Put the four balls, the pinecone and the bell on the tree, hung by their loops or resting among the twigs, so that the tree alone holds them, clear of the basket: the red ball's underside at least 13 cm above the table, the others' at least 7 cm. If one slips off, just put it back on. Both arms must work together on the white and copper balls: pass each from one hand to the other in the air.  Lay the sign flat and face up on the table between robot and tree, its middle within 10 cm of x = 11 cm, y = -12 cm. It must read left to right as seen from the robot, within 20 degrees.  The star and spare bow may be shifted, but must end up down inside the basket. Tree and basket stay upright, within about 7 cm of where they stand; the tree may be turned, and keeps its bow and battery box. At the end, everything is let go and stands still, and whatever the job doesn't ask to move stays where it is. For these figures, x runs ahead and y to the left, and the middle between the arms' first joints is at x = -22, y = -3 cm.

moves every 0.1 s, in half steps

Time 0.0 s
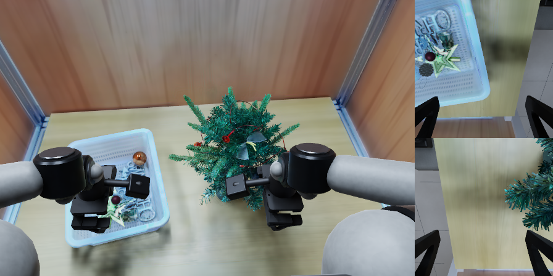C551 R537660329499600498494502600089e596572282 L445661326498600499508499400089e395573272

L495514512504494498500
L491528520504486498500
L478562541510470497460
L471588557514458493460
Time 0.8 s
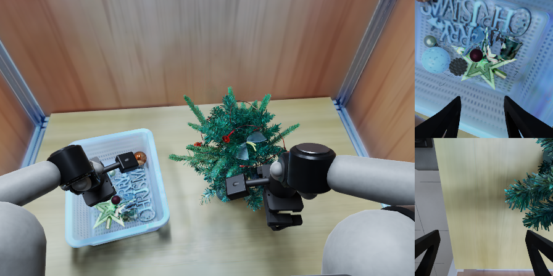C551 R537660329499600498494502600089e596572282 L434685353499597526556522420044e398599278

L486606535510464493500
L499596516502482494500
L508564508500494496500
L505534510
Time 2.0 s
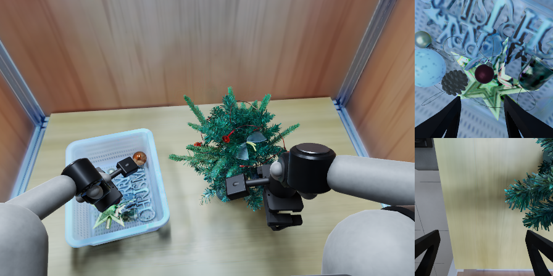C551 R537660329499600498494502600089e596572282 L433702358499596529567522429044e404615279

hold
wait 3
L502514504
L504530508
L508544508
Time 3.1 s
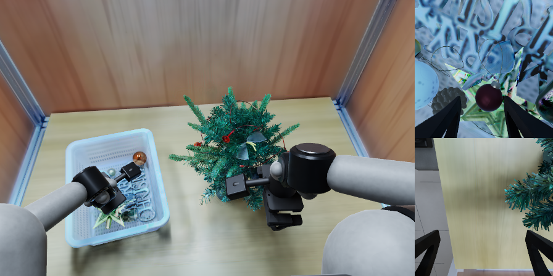C551 R537660329499600498494502600089e596572282 L432713362497595530567524430044e409621282

L508518500
L506508498496502498474
L504506498496502500474
L504502498498500500485
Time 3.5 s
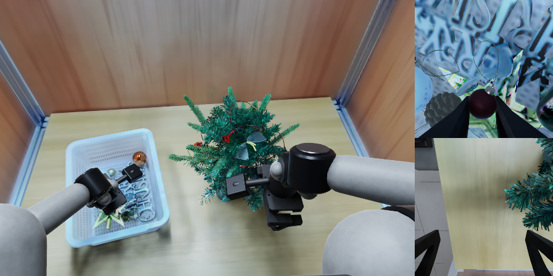C551 R537660329499600498494502600089e596572282 L433716362498596529567523429025e411622283

L504502496498500498493
L504500496498500498493
L502498498498500498493
L502500496
L504500496
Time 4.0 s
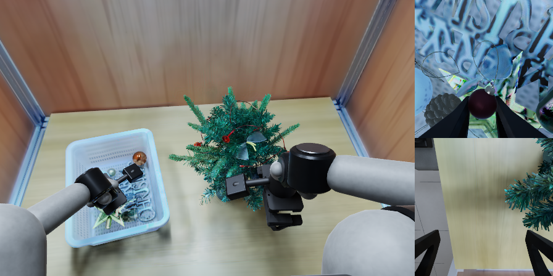C551 R537660329499600498494502600089e596572282 L433716362498596529567523429025e411622283

hold
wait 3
L500488500
L500476500
L500446500
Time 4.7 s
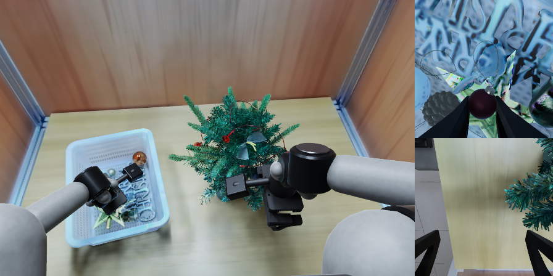C551 R537660329499600498494502600089e596572282 L434713361500596527567521429025e409620282

L500420504
L504400506506502496490
L506396502509500490490
L521392487512500471490
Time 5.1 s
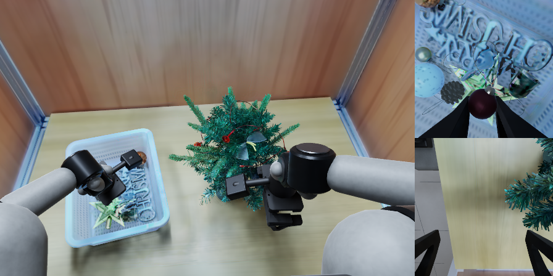C551 R537660329499600498494502600089e596572282 L438698360506596528567517428025e403613280

L533388478518500453490
L542400470519502443490
L540420460515502445490
L542428464515502445490
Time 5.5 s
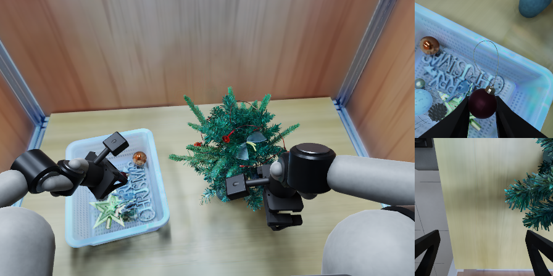C551 R537660329499600498494502600089e596572282 L449673356547578541569496428025e392599267

L547426472515504443490
L553432473515504443490
L561432473517504443490
L575438482517504441490
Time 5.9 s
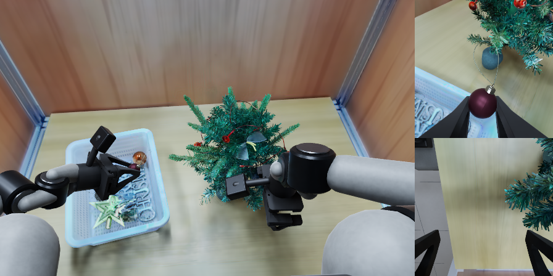C551 R537660329499600498494502600089e596572282 L461657352575546547561478424025e389592261

L583452492517502441490
L588470501515500445490
L584480506515498451490e528602499
L556496507509498474490e524566507
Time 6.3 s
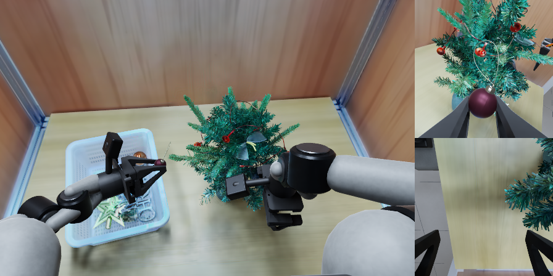C551 R537660329499600498494502600089e596572282 L478652351586513549550464421025e392606260

L536500506504500492490
L509492514
L502500508
L496506506
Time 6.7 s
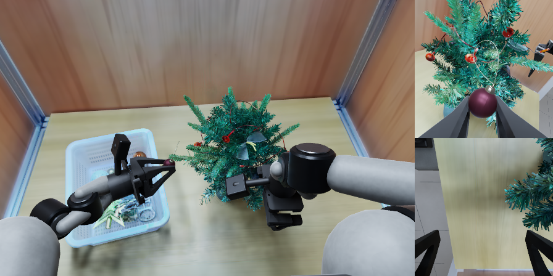C551 R537660329499600498494502600089e596572282 L481650351587509548548464420025e394610261

L496506506
L496504506
L498504506
L496502506
L498502504
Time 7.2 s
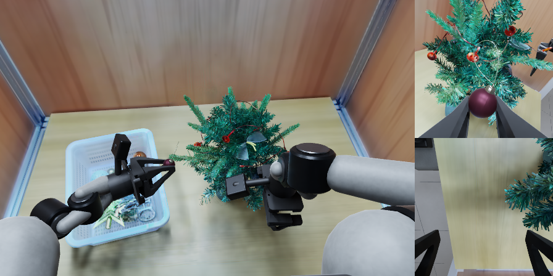C551 R537660329499600498494502600089e596572282 L481651351587510549549465420025e394610261

hold
hold
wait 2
L508500496
L514504495
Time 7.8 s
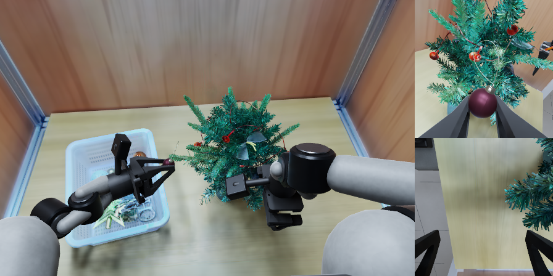C551 R537660329499600498494502600089e596572282 L481651352586511550550466420025e394611261

L530506494
L540512494
L548512496
L546512500
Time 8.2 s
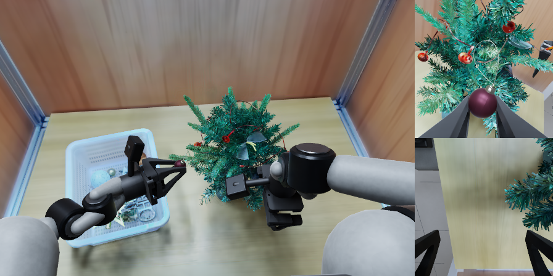C551 R537660329499600498494502600089e596572282 L487653352586510549550467420025e396616262

L538518500
L532516498
L518514495e508508506
L508512492e502498504
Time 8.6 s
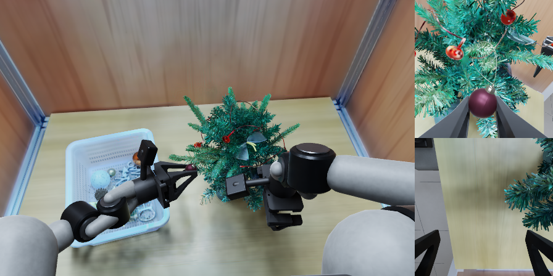C551 R537660329499600498494502600089e596572282 L494656351587511549549465420025e400621263

L500506496500500500520
L498500500500500500520
L498498500500500498516
hold
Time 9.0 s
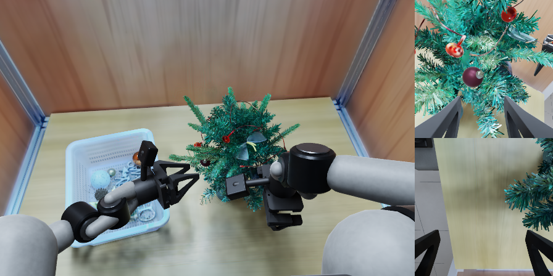C551 R537660329499600498494502600089e596572282 L494657352586511549550465420044e400620263

hold
L500500496
hold
hold
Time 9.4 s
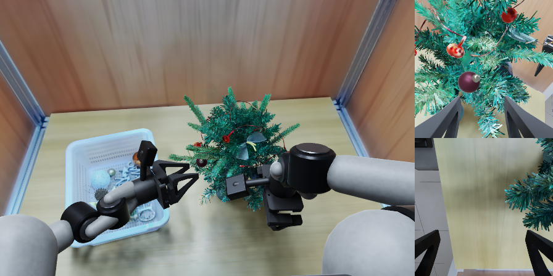C551 R537660329499600498494502600089e596572282 L493656352586511549550466420044e400620263

hold
hold
hold
L487494489
L471488482
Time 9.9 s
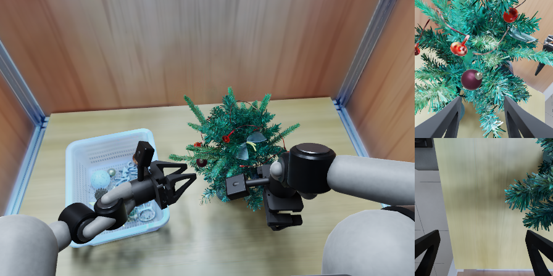C551 R537660329499600498494502600089e596572282 L491657351586511550550465421044e398618263

L457484472
L453478472
L445506477497508520500
L443532485494516536500
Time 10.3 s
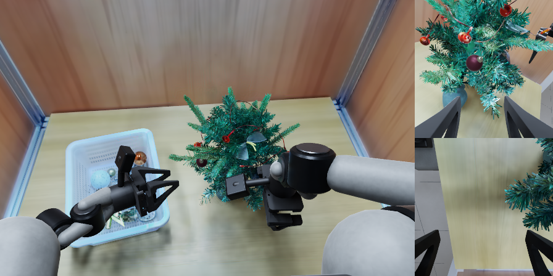C551 R537660329499600498494502600089e596572282 L481657346587518547550467420044e393607261

L438552497491522552508
L435560509493526562508
L429572510491526566505
L431566514493526564500
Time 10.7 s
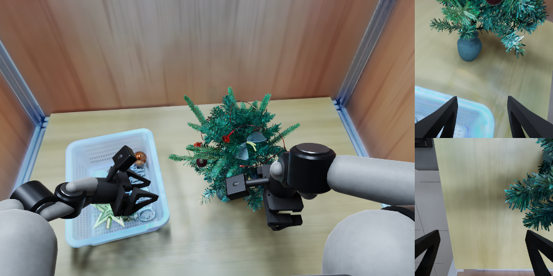C551 R537660329499600498494502600089e596572282 L467671345577557529546481413051e391599265

L437562515493526560500
L437562515491526560500e516504541
L437566513491524562500e520508545
L437562515491526562500
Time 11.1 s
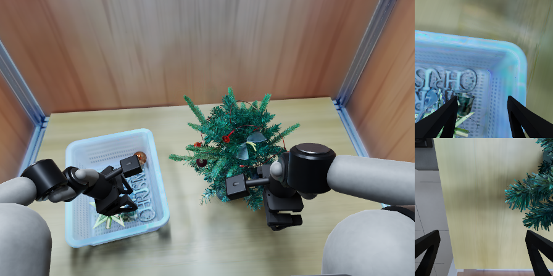C551 R537660329499600498494502600089e596572282 L453686346548587511536492407051e394600272

L443554521493526560500
L445556517493524560500
L467558514496518542500
L485558515499510522500
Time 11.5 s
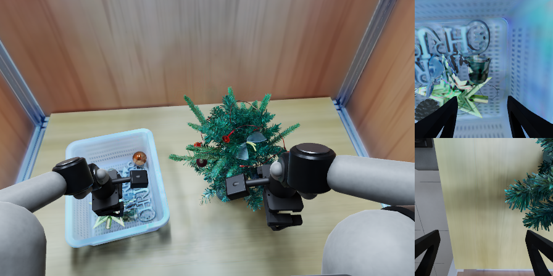C551 R537660329499600498494502600089e596572282 L442699348517599502524498403051e400604280

L497544510500504508500
L506530502
L512514503
L508506502
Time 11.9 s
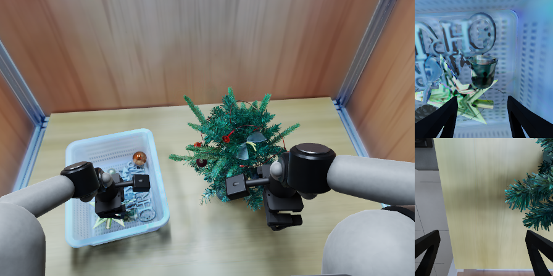C551 R537660329499600498494502600089e596572282 L442704349514599501523498403051e402608282

L504500504
L504500504
L502500504
L504500502
hold
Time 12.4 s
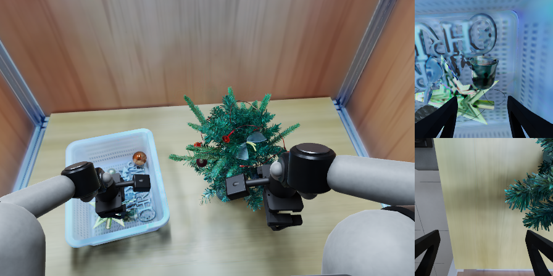C551 R537660329499600498494502600089e596572282 L442704349514599501523498403051e403608282

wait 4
L502514500
L504530500
L506544500
L506546502
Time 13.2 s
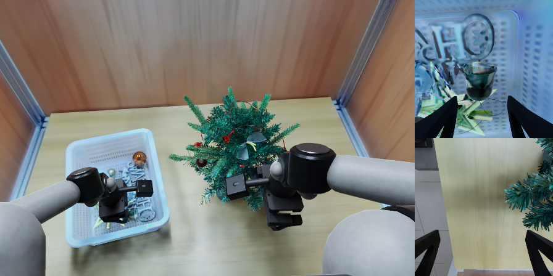C551 R537660329499600498494502600089e596572282 L443710348514599500522497403051e405612282

L506542506
L506536506
L504526506
L502516506
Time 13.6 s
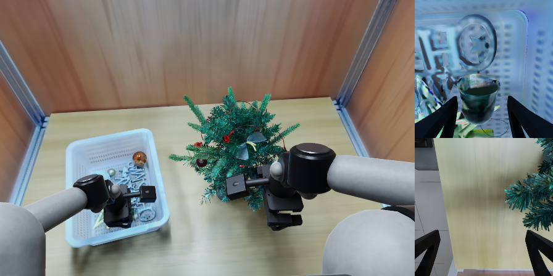C551 R537660329499600498494502600089e596572282 L445717348515599500522496403051e408616283

L500506508504500500474
L498502508504500502474
L496500508502500502485
L496500506502498500492
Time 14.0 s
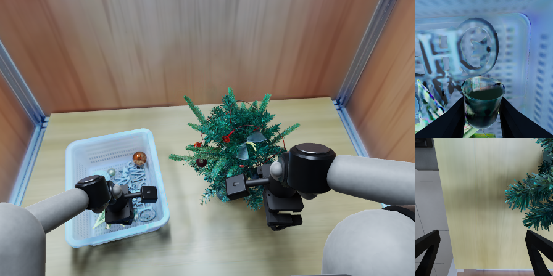C551 R537660329499600498494502600089e596572282 L445717349514599500522497402033e408617283

L494500504502498500492
L494500504502498502492
L498500502
hold
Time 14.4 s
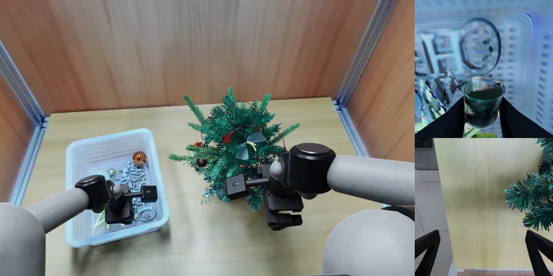C551 R537660329499600498494502600089e596572282 L445717349514599501522498402033e408617283

L496500502
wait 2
L498488500
L498474502
L500444500
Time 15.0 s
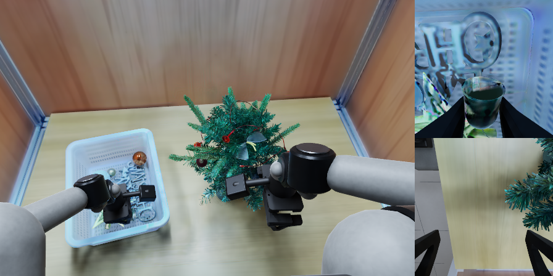C551 R537660329499600498494502600089e596572282 L444715349513599502523498403033e407615283

L508416504
L510404507498496492490
L510408503497490488490
L512422499491474474490
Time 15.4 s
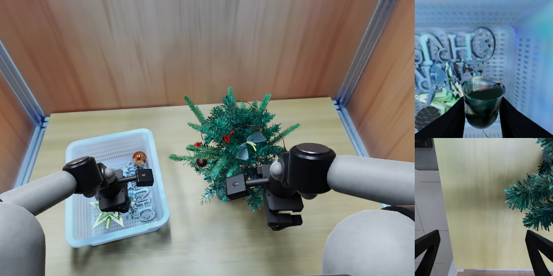C551 R537660329499600498494502600089e596572282 L446698350520598502530496405033e402607281

L520430499488462461490
L518440499488456457490
L521452487486456457490
L519462487480456457490
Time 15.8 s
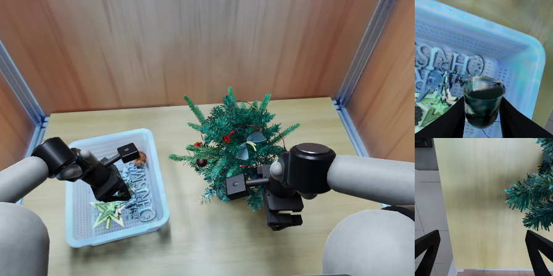C551 R537660329499600498494502600089e596572282 L449685351548588505553475419033e397606276

L514462497476456459490
L512466501476458459490
L510472503476456461490
L510472507472458460490
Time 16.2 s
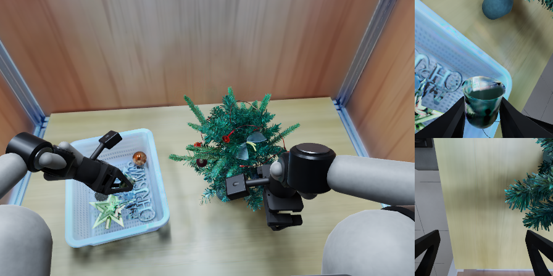C551 R537660329499600498494502600089e596572282 L452677352569571510563446445033e397609274

L515466513468460458490
L523458529468462458490
L530454536468464456490
L538456540468466458490
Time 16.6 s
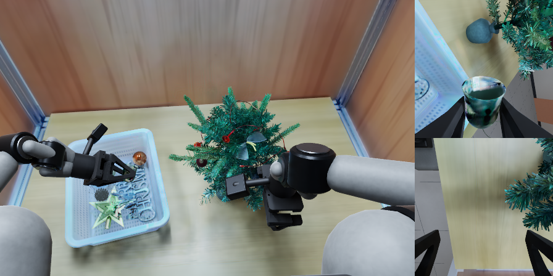C551 R537660329499600498494502600089e596572282 L454670356583554515556421474033e399613275

L542456544468468462490
L550458547466472464490
L552458549466474466490
L554468545469480470490
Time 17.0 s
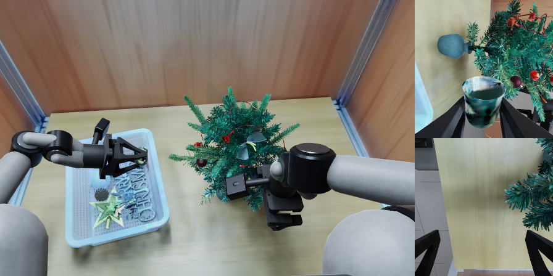C551 R537660329499600498494502600089e596572282 L463663365591536523534407511033e406618282

L552476545473482475490
L538488534487488487490
L529498520e509488518
L515502511e501488510
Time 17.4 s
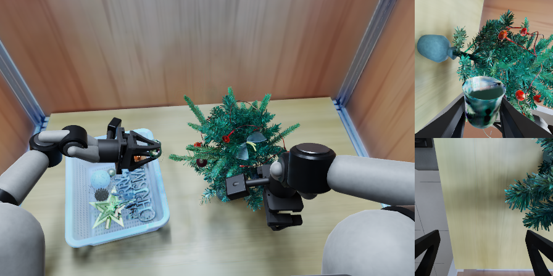C551 R537660329499600498494502600089e596572282 L471662369592531524526406522033e409617287

L504498508
L497492510
L500490508
L500492508
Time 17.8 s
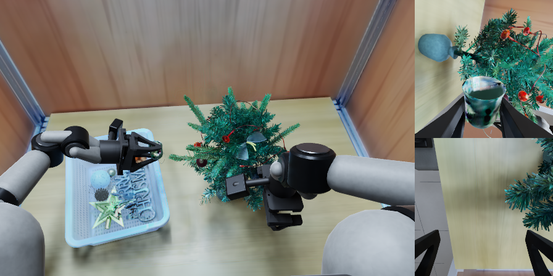C551 R537660329499600498494502600089e596572282 L471663369592531524526406522033e410617288

L500492508
L500494506
L502496504
hold
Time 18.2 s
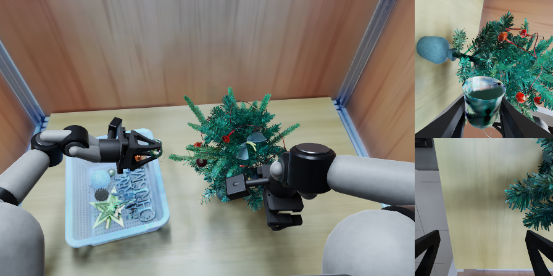C551 R537660329499600498494502600089e596572282 L471662370592531525526406522033e410617288

hold
hold
L508502502
L516504503
L528514505
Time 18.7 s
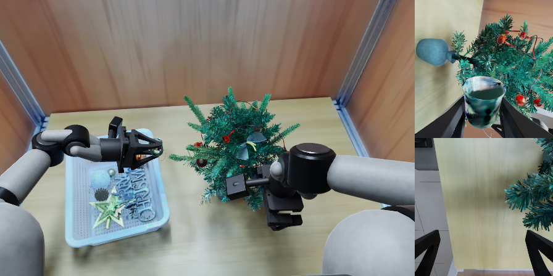C551 R537660329499600498494502600089e596572282 L472662371591531526526406521033e410617288

L538522506
L544528506
L542530504
L534528504
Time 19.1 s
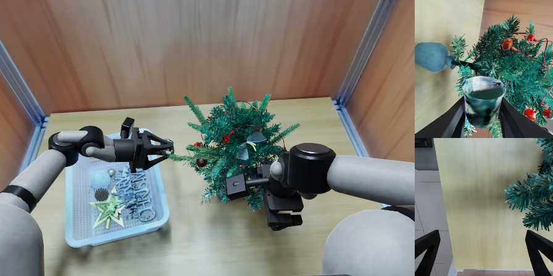C551 R537660329499600498494502600089e596572282 L478666373591531526526406520033e414620291

L530526504e521508513
L516522501
L506518500
L502504502500500498519
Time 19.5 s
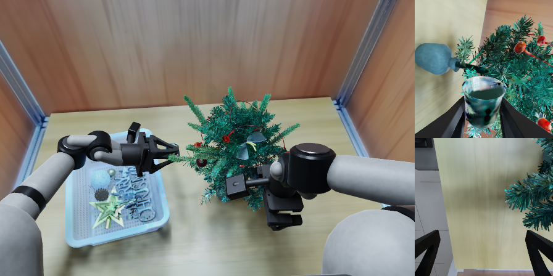C551 R537660329499600498494502600089e596572282 L481670374591531526526406521035e417621292

L502502500500500498519
L504502496498502500515
L504502496
L504502496
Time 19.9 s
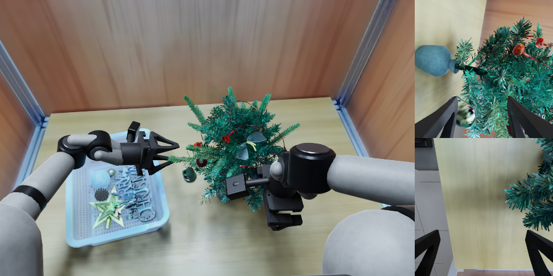C551 R537660329499600498494502600089e596572282 L481670374591531527525406521050e418621293

L502502494
L502502496
hold
hold
